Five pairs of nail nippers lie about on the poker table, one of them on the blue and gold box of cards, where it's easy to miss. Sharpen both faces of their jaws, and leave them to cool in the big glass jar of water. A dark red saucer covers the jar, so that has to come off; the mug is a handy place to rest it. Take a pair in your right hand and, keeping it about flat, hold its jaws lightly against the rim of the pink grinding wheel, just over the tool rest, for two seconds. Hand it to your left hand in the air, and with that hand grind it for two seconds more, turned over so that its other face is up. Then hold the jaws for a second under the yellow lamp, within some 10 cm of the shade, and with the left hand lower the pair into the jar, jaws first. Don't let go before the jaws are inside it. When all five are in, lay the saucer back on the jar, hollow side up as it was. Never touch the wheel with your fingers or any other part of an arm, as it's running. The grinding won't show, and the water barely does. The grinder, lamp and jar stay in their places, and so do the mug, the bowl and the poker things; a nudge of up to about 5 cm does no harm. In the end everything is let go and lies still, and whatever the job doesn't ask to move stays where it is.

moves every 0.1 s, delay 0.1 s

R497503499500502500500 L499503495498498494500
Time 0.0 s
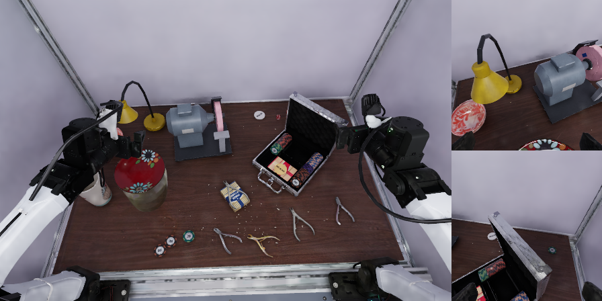C556 R583641369488533594598491516095 L425647369518544588597508477095

R493505498501503500500 L498506490495496489500
R477518493498501500500 L494512477491491478500
R463527488496499499500 L491514466487487468500
R447534483491494497494 L488516453484483457480
R441537480486491496493 L486518447482481451480
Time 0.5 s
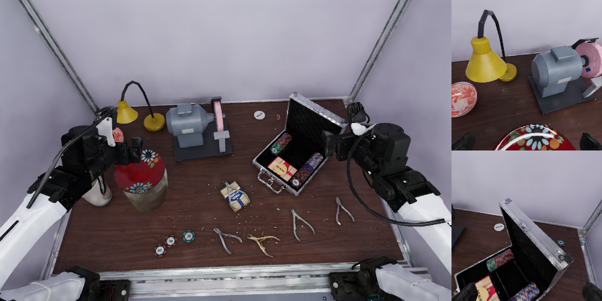C556 R574649366485539591597491521094 L423652362519548586598490484092

R438540480482489495472 L485523444480480448460
R437547480479488493476 L487527444478480447471
R436544480479488493462 L490529445478480446466
R435539480480487494476 L492531446477481446483
R435538481480487495474 L493533451478482447490
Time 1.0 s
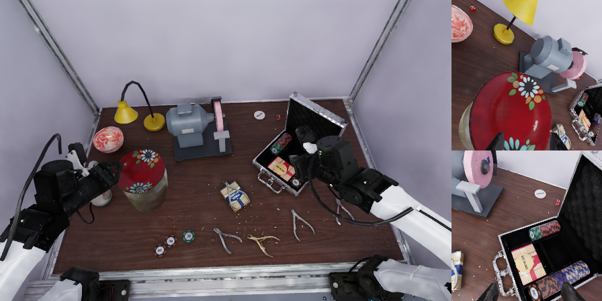C556 R547668357472561574590490543051 L417659342527550582576437514037

R436541481480486495488 L493533456480482449500
R435543480480485496493 L500530474484485457500
R433544480480485497500 L506530489486488464500
R439543483484488498500 L510520499490494476500
R445542486489491500500 L508509503495497485500
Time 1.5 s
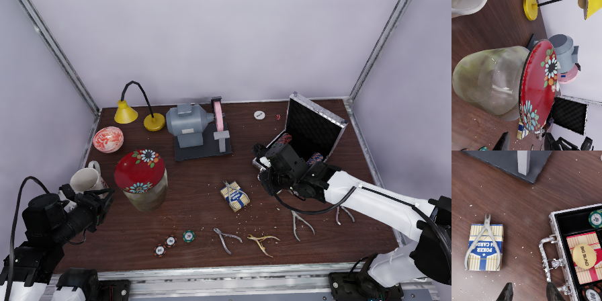C556 R523687350467581549580496560032 L413673329534550580531414541032

R464535489493494500500 L506496505500499491500
R476525493497497501500 L505493505502500494500
R484509499501499503500 L504495504502501496500
R489500501502499504500 L504496504502501497500
R492498500502499503500 L504496503502501498500
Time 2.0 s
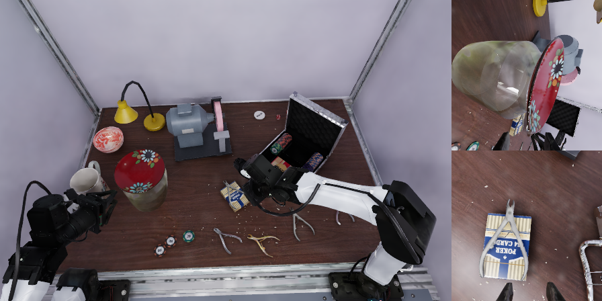C556 R513700346467586539576499565032 L414674329536550579522413545032

R494500498 L503497503502501498500
R496501497 L502497503
R496501497 L502498502
R497501497 L502499501
R497500498
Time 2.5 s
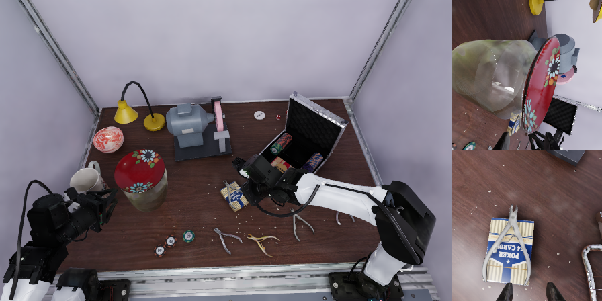C556 R512700346466585540576500566032 L415673330537548580521412543032

hold
hold
hold
hold
hold
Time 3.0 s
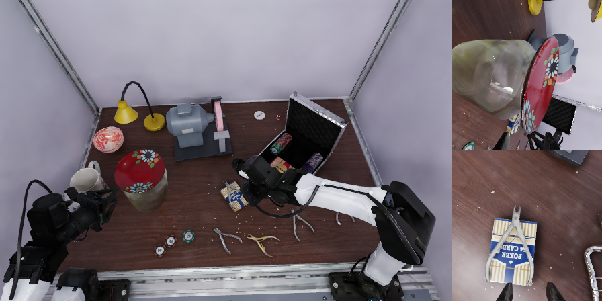C556 R511700346465585540575500566032 L415673330537547580520412543032

hold
hold
hold
hold
hold
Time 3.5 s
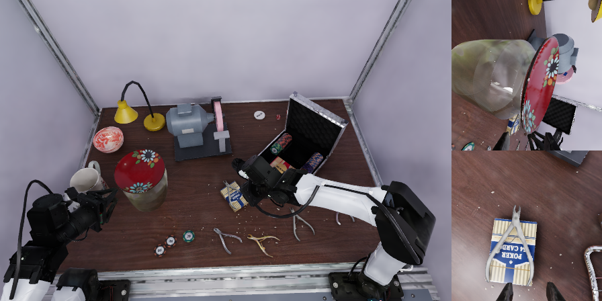C556 R511700346465585540575500566032 L415673330537547580520412543032

hold
hold
hold
hold
hold
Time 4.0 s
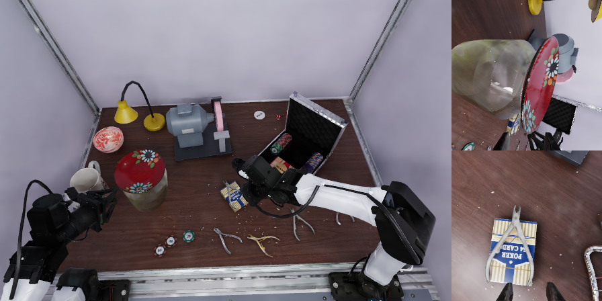C556 R511700346465585540575500566032 L415673330537547580520412543032

hold
hold
hold
hold
R499502501 L500501503501499500500
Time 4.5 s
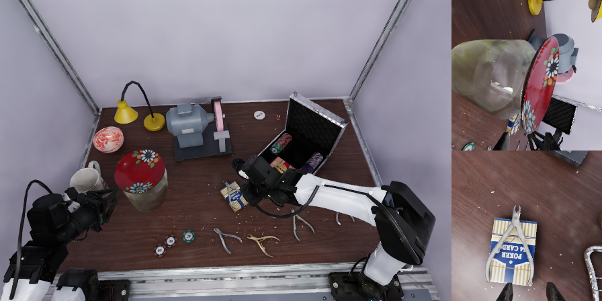C556 R511700346465585540575500566032 L415673330537547580520412543032

R498504503500499501500 L500501507502499501500
R497511505 L503504513502498502500
R495516507501498502500 L505505520504498503500
R496524508502498502500 L508507523504498502500
R498529508502497502500 L507507525505498502500
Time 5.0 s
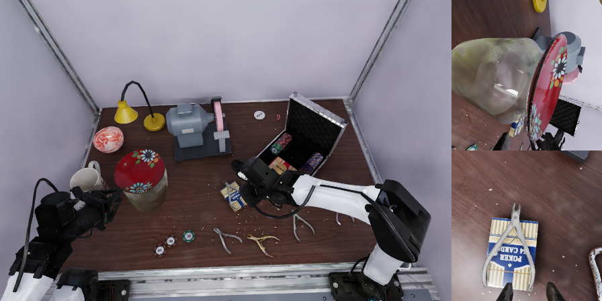C556 R510704346465585540575500566032 L417677332538550578522413545032

R499527508502498501500 L505504522504498501500
R499522507502498501500 L504501519504498500500
R498513508502498501500 L502495513505498500500
R500507507 L501492509505498500500
R501503506 L499490506505498500500
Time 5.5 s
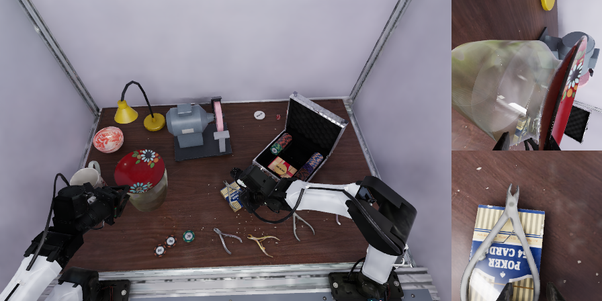C556 R510715346466586538574500567032 L419683337537552577524415547032

R502503504 L499491505505498500500
R503503503 L499491505504499500500
R503503503 L499492504504499500500
R504503503 L499493504504499500500
R504503503 L499494503503499500500
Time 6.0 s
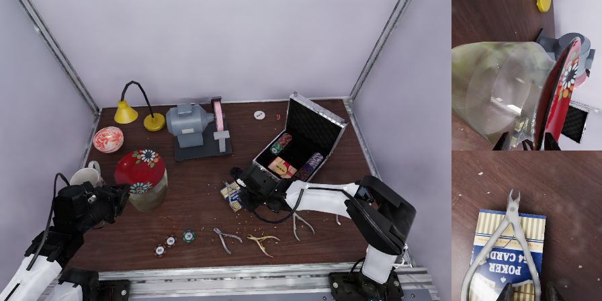C556 R510715346464585539574500567032 L419682338537551578523414545032

R503503503 L499496502
R503503502 L500497500
R503503501
R503503501
R503503501
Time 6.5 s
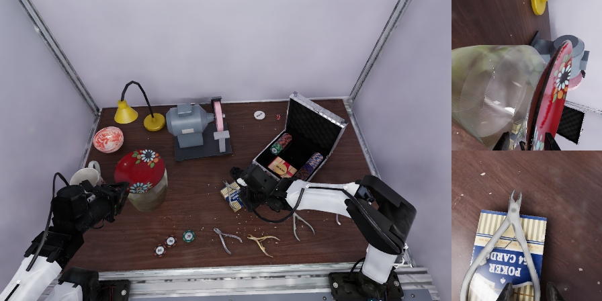C556 R509715347463584538573501569032 L419680339536549580523413543032

R503503501
R503503500
R503503500
R503503500
R503503500
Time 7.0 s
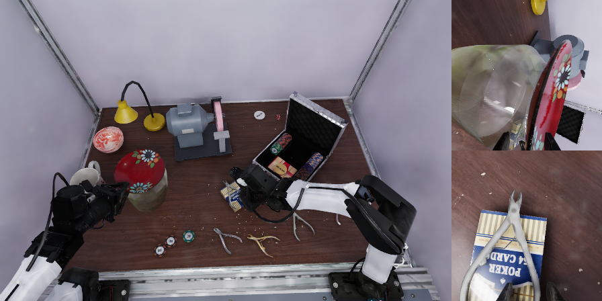C556 R509715347463584538573501569032 L419680339536549580523413543032

R503503500
R503503500
R503503500
R503503500
R503502500
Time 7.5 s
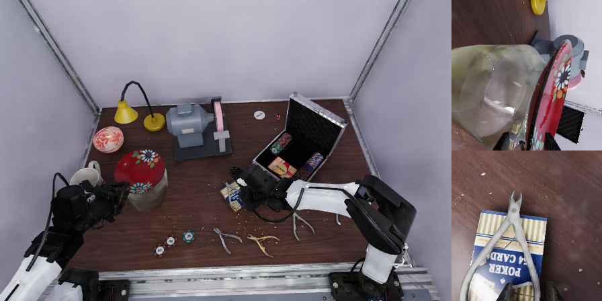C556 R509715347463584538573501569032 L419680339536549580523413543032

R503502500
R503502500500501499467 L500501500499500500468
R503502500500501499467 L500501500499500500468
R504503500500502498482 L500501500500500500482
R504503499499501498494
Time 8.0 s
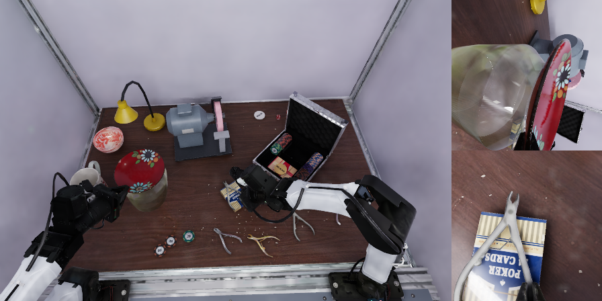C556 R509715347462584539573501569007 L419680339536548580523413543004

R504503499499501498494
R504503499499501498494
R503502499
R503503499
R503502499
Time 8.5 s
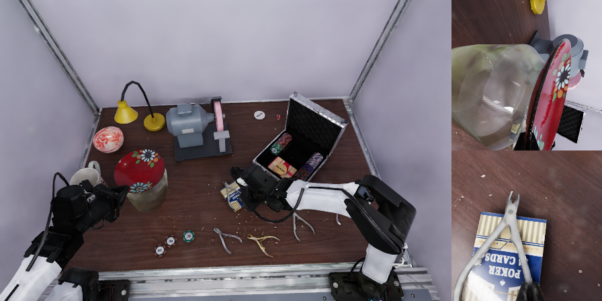C556 R509715347462584539573501569007 L419680339536548580523413543004

R504502499
R504503499
R504503499 L499502499
R505502498499501498494 L499500498498500500497
R506501498498501497494 L499498498
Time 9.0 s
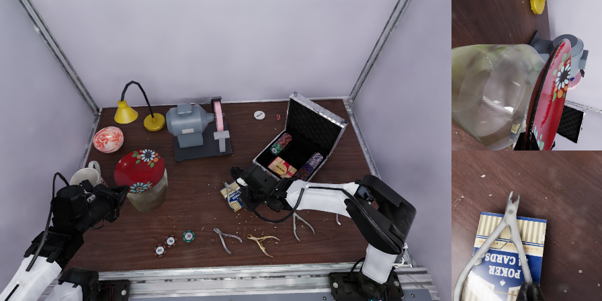C556 R509715347462584539573501569007 L419680339536548580523413543004

R508489498498503496494 L499489497497500500497
R511477499497506495494 L499481497497500501497
R509457510497513495494 L498468498497498501497
R505437523498519498494 L497458501499497500497
R491419539501522503494 L491448504503492499497
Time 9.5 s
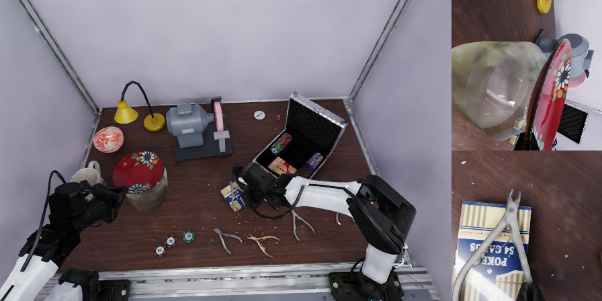C556 R514713348475589537578496563006 L418678337535554576524416549004

R475409550505522509494 L485443505506488499497
R468423549506516511494 L471452504508481498497
R468440544505510511494 L459463502508476498497
R474460531504504510494 L445474501508470498497
R477470523504500511494 L435477500509465498497
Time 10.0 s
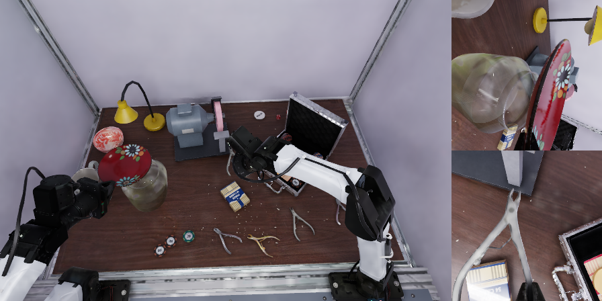C556 R510692366486588545590492542006 L411668336522556580516417554004

R480472512505498512494 L432480501510464499497
R478468508506497513494 L433485500510464499497
R474464507507497514494 L446496501509469500497
R473463507507496514494 L457506502508473500497
R473463507507496515494 L475504504508484501497
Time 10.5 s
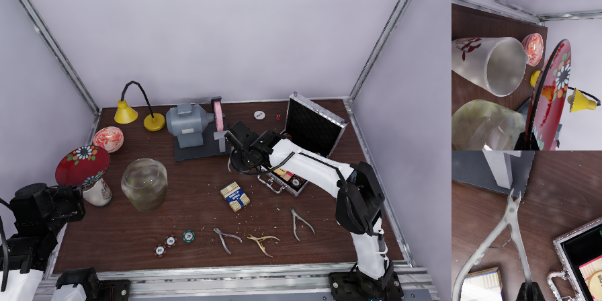C556 R511694369490590543591491540006 L388669333486555583492416554004

R474464508507497515494 L486497507510491501497
R476467506507497514494 L491484510512495501497
R479471506506497512494 L493478511513496502497
R484476504505498510494 L493475511513497502497
R489479502504498507494 L494476511513497502497
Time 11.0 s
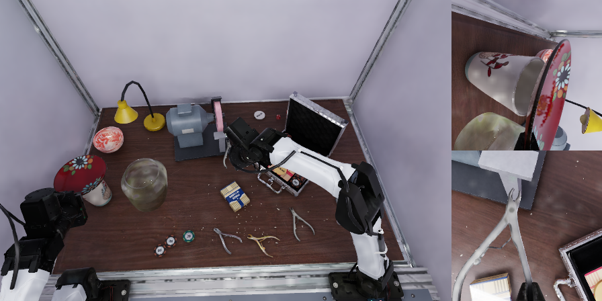C556 R507690371483587546591496541006 L385676332479557579487418556004

R494484500503499505494 L495477510512498502497
R497490499502499502494 L495477510512498502497
R499498499 L495478509511498501497
R500504498 L496482508509499501497
R500506498 L497487506506499501497
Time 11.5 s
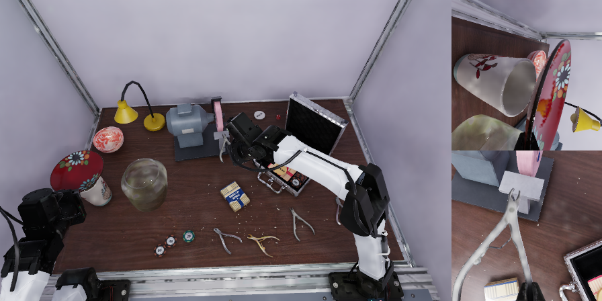C556 R505684371477584549591501542006 L384673333478552582487415550004

R501506498 L499491504504500500497
R502506499 L500495502
R502506500 L501498501
R503506500
R502506500
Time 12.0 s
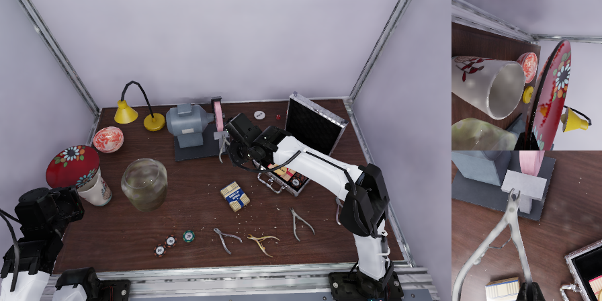C556 R504684371476584549591501542006 L383670334476548585487412546004

R502505500
R502505500
R502505500
R502505500
R502505500
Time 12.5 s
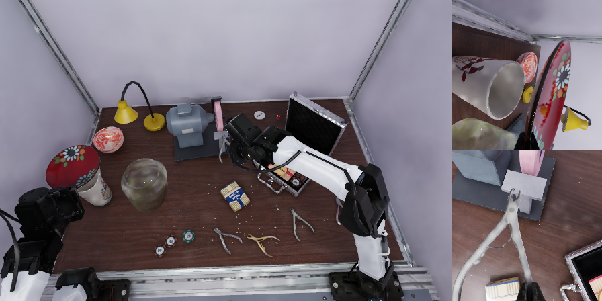C556 R504684371476584549591501542006 L383670334476548585487412546004

R502505500
R502505500
R502505500
R502504500
R501504500
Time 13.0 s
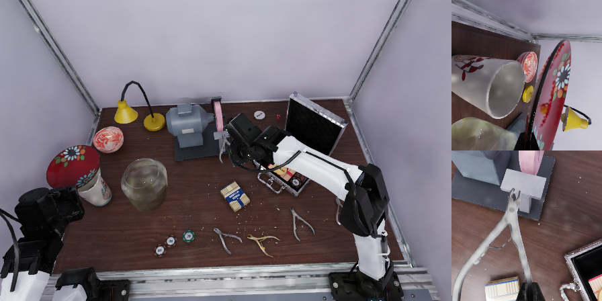C556 R504684371477584548591501542006 L383670335477548585487412546004

R501503500
R501503500
hold
hold
hold
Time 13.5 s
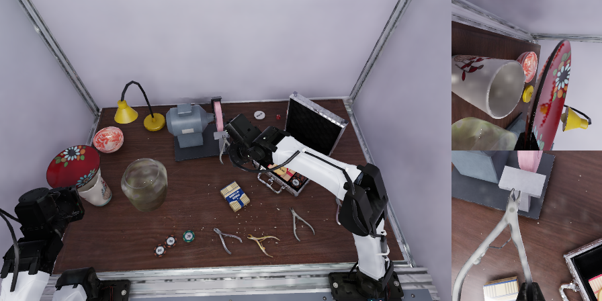C556 R504685371478585548591500542006 L383670335477548585487412546004

hold
hold
hold
hold
hold
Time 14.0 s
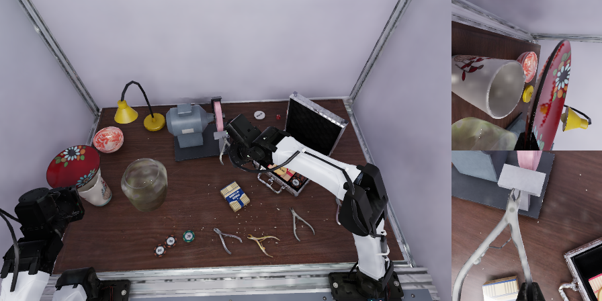C556 R505685371478585548591500542006 L383670335477548585487412546004

R500498501
R500498501
R499498501
R500498501
R500498501
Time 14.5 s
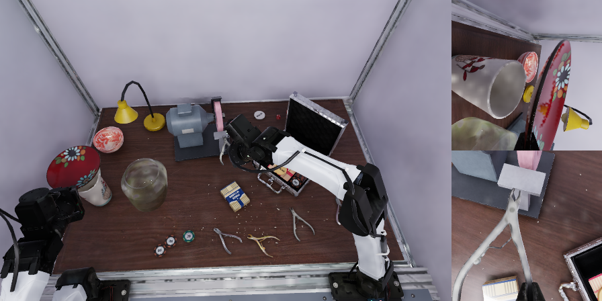C556 R505685371478585548591500542006 L383671334477548584487412546004

R500498501
hold
hold
hold
hold
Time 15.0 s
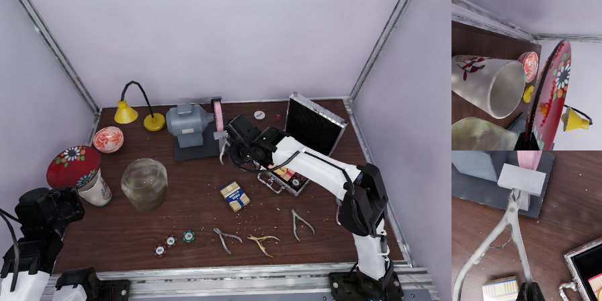C556 R505685371478585548591500542006 L383671334477548584487412546004

hold
R499498500
hold
hold
hold
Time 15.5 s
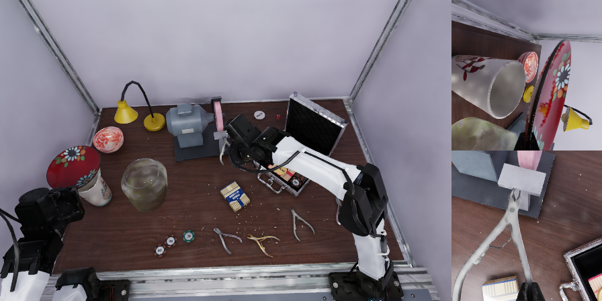C556 R505685371478585548591500542006 L383671334477548584487412546004

hold
hold
hold
hold
R498499503 L500501501
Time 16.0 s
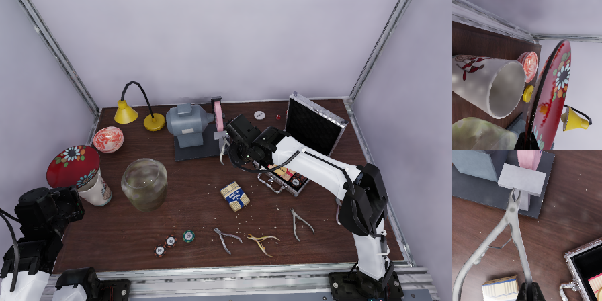C556 R505685371478585548591500542006 L383670334477548585487412546004

R497499507 L500503501501500501497
R494500515502500501494 L500510501
R492503522 L500518502
R494509523 L499526502
R495512522 L500534501
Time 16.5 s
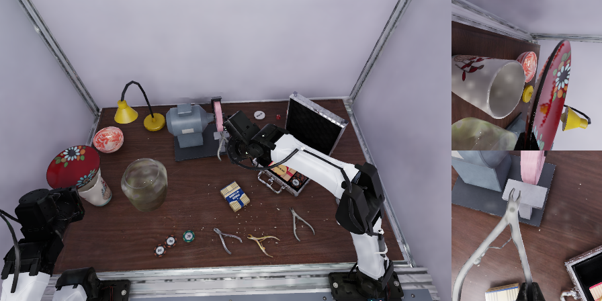C556 R502683375476583550591500542006 L383672334477547585487412546004

R498512515 L500530501
R498510508 L500524502
R499509505 L499516503502500500497
R498508504 L499513503
R498509505 L499511502
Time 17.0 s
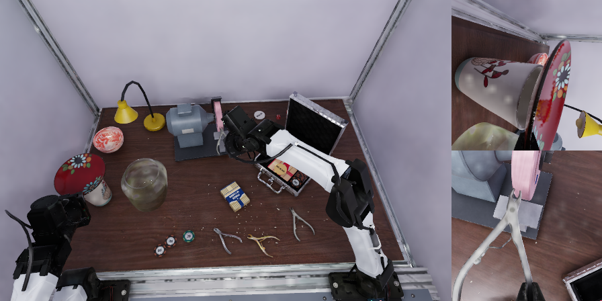C556 R501685381477583551591499542006 L383681334477549584487413547004

R499510505 L500511501
R499511504 L500510501
R499511503 L500509501
R498509502 L500508501
R498509502 L500508501
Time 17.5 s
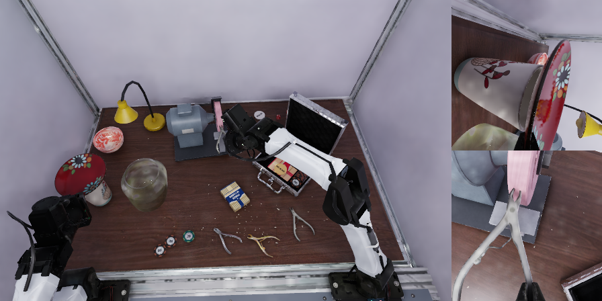C556 R501686383477583551591499542006 L383681334477548585487412546004

R499509501498499500494 L500509501
R499509501 L500508500
R501509501 L500504500
R502509501
R502509501
